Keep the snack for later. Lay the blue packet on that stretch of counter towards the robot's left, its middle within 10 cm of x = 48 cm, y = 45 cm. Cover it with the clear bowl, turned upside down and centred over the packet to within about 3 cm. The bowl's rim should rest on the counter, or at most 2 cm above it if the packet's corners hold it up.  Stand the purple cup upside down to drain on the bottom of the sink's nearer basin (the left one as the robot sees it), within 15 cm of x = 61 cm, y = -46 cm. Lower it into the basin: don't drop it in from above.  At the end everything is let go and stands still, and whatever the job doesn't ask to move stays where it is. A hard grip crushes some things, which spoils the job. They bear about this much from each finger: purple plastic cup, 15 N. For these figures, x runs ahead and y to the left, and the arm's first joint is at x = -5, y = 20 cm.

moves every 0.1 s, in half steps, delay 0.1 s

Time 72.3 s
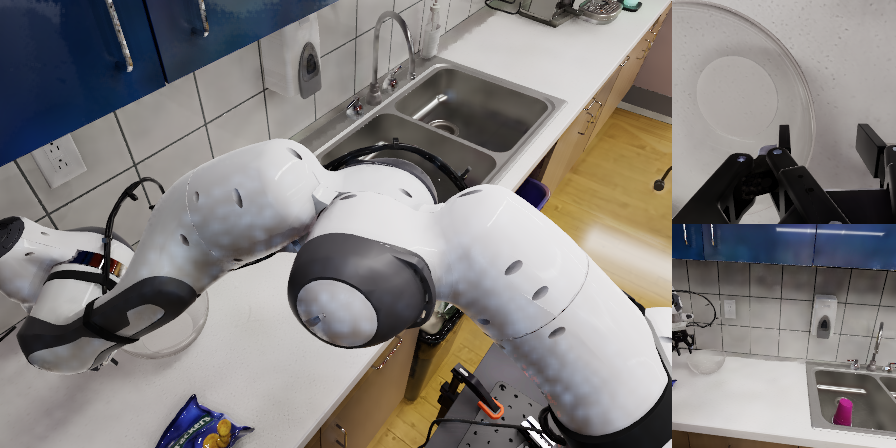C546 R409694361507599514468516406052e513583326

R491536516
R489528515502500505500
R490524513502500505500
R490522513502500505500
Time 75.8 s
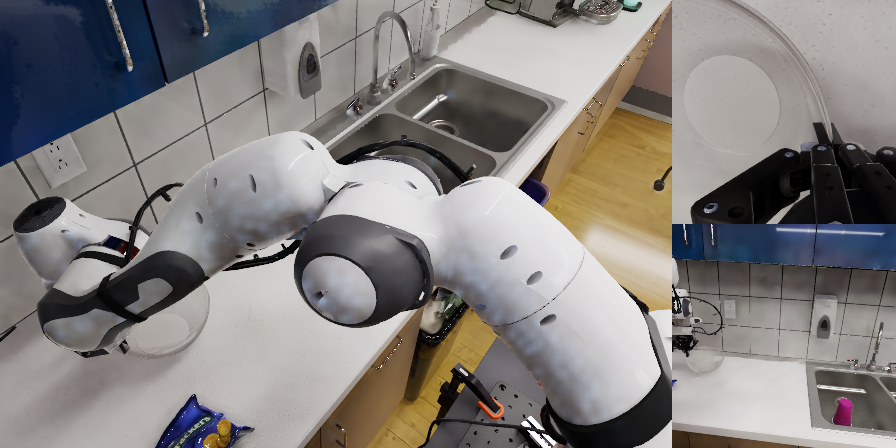C546 R408695362498600499456498410004e515585332

R514462482490498502496
R508476477493494501496
R506480481493494501496
R505476489495494502496
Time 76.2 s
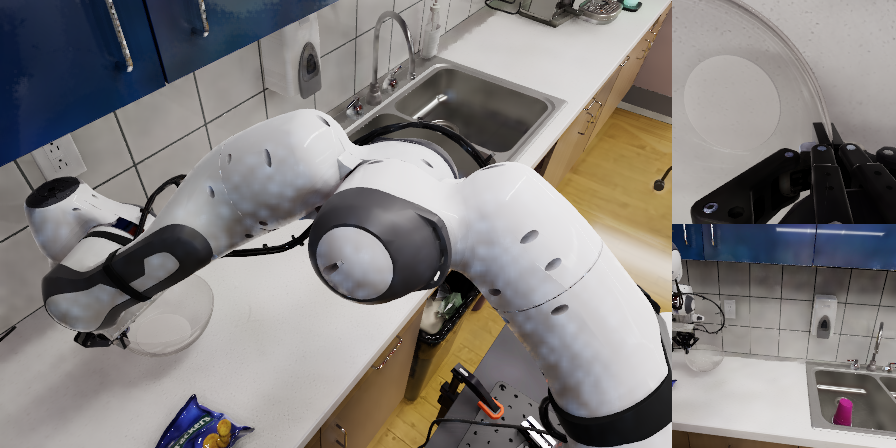C546 R409692361497600494454493411004e519580334

R504474495495496502496
R504478500
R505486502
R506496501
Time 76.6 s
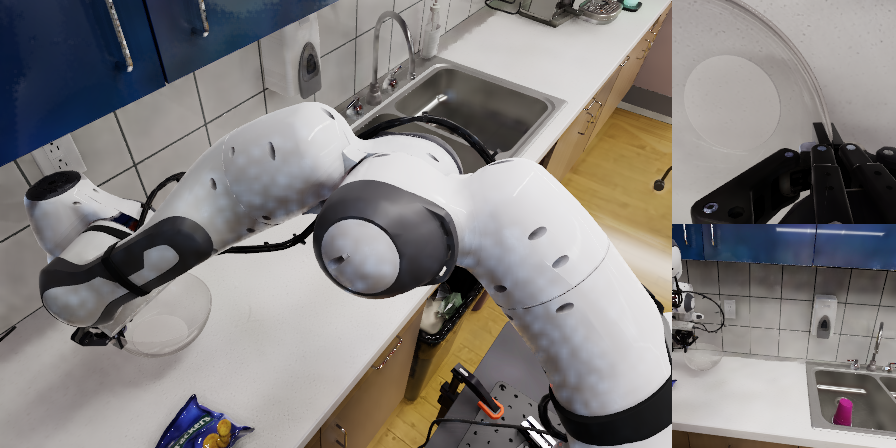C546 R409689360495600492456491411004e520579334

R505504498
R502506496
R499504497
hold
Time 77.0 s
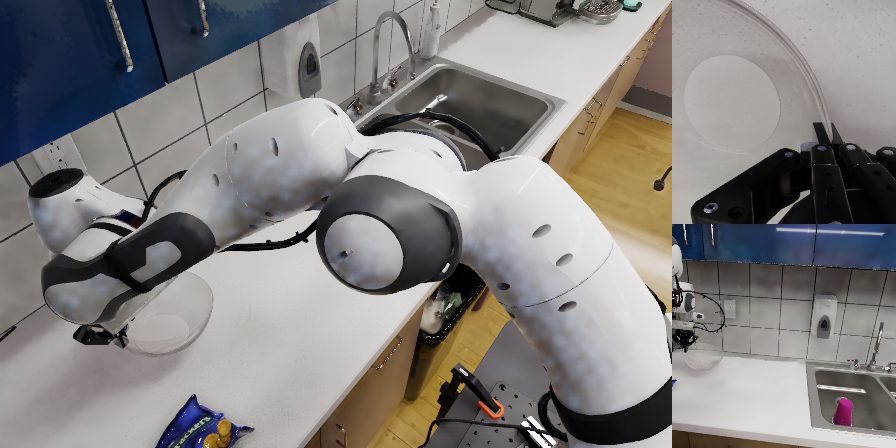C546 R410688360495600492456490411004e520578335

hold
hold
hold
R497500503
R497500503
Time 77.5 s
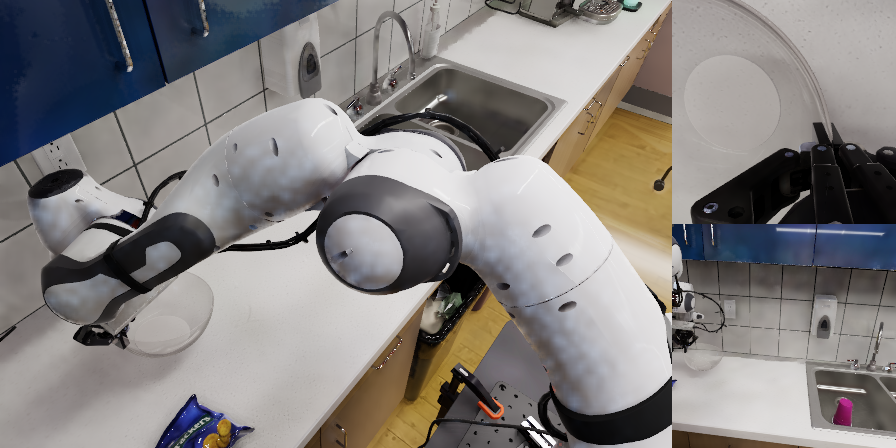C546 R410688360496600491456490410004e520578335

R495500502
R495502502
R496502500
R496504500
R496504498
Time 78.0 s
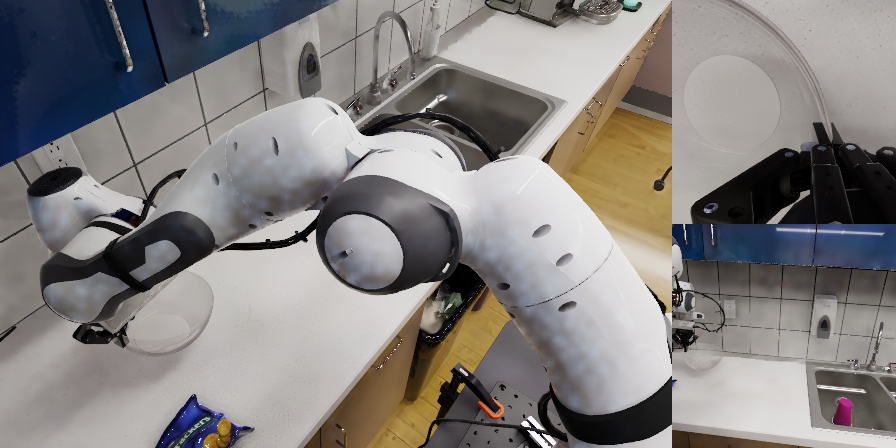C546 R410688360496600491456490411004e520578335

R503486488489506506496
R509466475475514513496
R517448468465518519496
R530438467463520525496
R538430469464522528496
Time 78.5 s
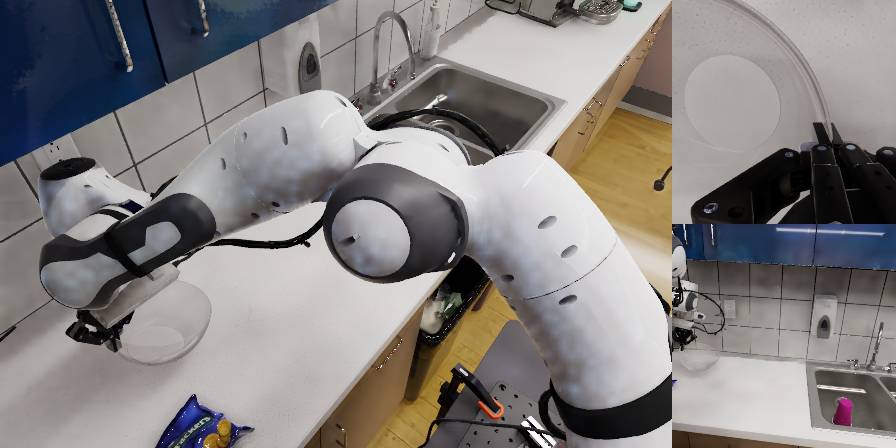C546 R409684356489597479451476416004e523577338

R545428463465522528496
R547430458467522529496
R550432457467522529496
R552436457470524528496
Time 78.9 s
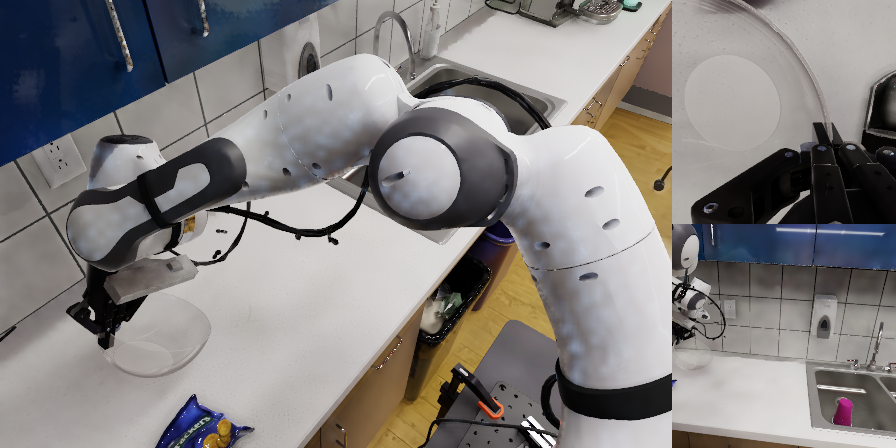C546 R410674351472587460447451431004e533570344

R554438458472524529496
R555440461474524530496
R555442461475524531496
R556450464478526530496
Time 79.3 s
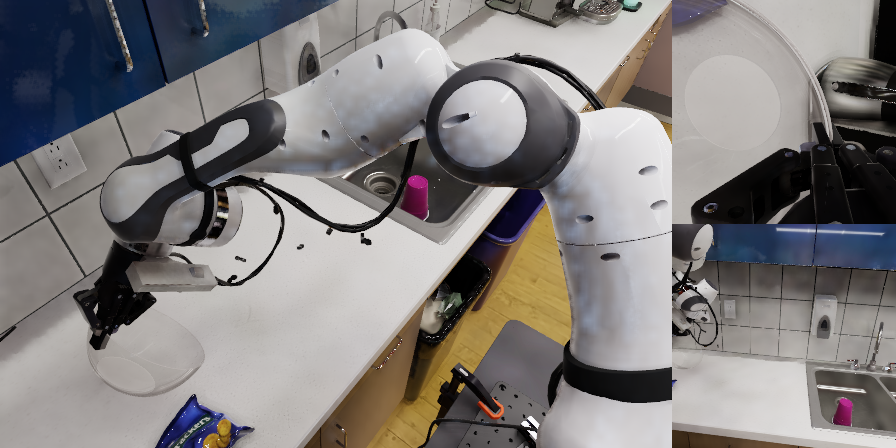C546 R413663345453571447451429449004e546565350

R556460464478526530496
R552472462480526530496
R548480462478526534496e599542568
R541488461477526536496
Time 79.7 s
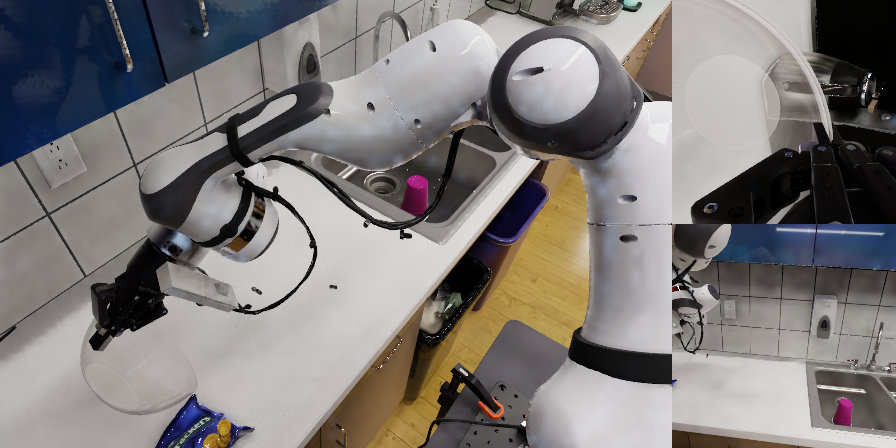C546 R418655339436553445458416467003e559564356

R539490462477526538496
R534488463476526540496
R532484462474526543496
R530480463474526548496
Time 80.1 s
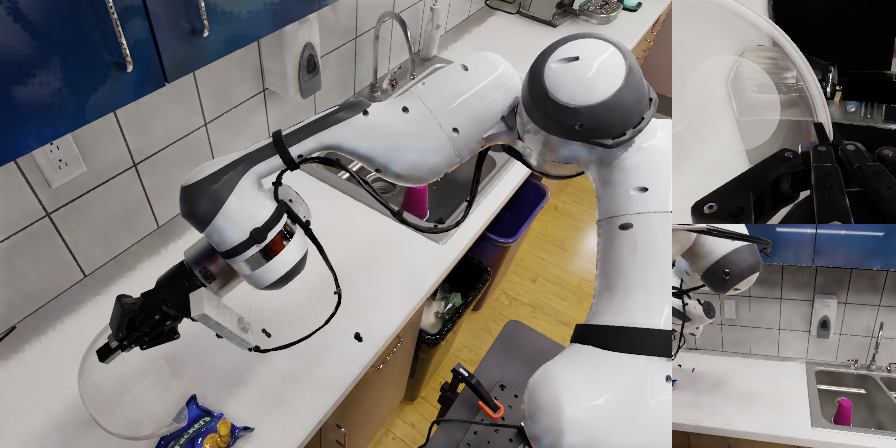C546 R422653334422535448470406481003e572578367

R528476462474526550496
R526472461472528553496
R523468458471528555496
R522482461473530556496e554668487
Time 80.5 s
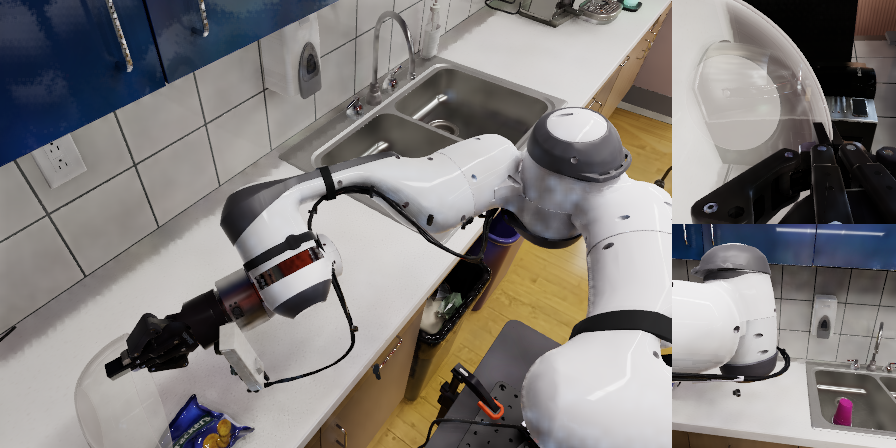C546 R426654328413514454487401494003e583611377

R523498469479532556496e545610483
R518528480483534558496e535572485
R517560490485536553496
R520572496491530540496
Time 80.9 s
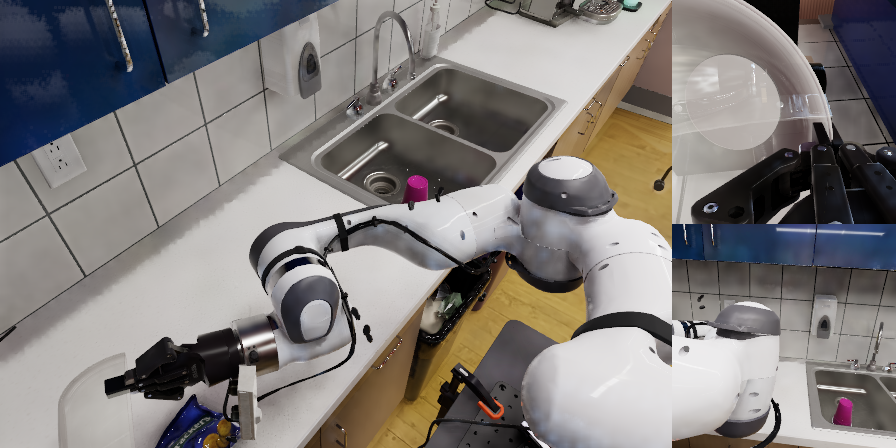C546 R428655323408485464513401507003e588630375

R517562492494518528496e494524495
R512542488497510521496e480502500
R508530482502504516496
R507524475505498513496
